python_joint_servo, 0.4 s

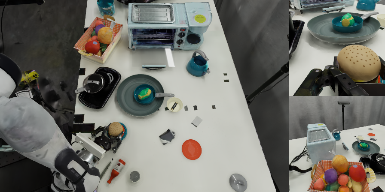R joints -31 54 -12 -121 107 97 8, 503 -169 43, 80 54 -26, 56 -83 0, 64. Camera 519 -478 935, 17 42 -89, 93 -37 1
arm.servo_j([-0.534, 0.939, -0.217, -2.111, 1.860, 1.696, 0.144])
arm.gripper.move(0.064)

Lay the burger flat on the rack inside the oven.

arm.servo_j([-0.519, 0.847, -0.223, -2.174, 1.850, 1.711, 0.171])
arm.gripper.move(0.023)
